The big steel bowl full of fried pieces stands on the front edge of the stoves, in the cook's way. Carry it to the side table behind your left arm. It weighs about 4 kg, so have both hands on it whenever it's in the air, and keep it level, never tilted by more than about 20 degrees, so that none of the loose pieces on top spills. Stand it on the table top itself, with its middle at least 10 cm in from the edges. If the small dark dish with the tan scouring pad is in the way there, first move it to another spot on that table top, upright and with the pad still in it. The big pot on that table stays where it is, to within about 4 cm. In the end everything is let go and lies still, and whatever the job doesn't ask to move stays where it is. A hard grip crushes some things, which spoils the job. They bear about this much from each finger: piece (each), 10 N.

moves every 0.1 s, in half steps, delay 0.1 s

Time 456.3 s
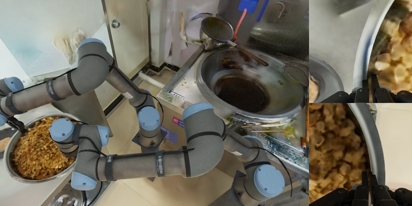C551 R402711333481598506587519455004 L325708369513599491591484461005

R492502506 L496506505
R491500505 L497504503
R492498504 L496504502
R492498504 L497502500
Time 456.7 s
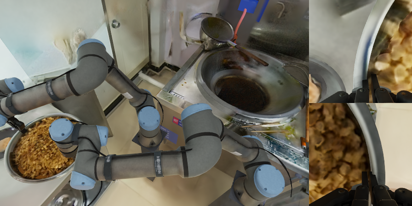C551 R401712334481598506587519455004 L325709370513599491591484461005

R493498505 L499504502498502499495
R493498505 L499502502
R493498505502502501497 L499502502
R492498504 L497502500
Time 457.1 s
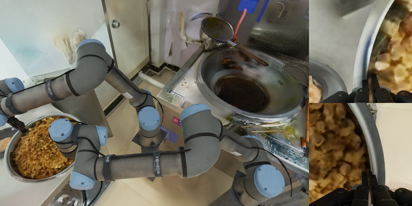C551 R401713334481598506587519454004 L324710371514599491590484461005

R492498504 L497502500
R493498505 L497502500
R495498503 L498502499
R493498505 L497502500
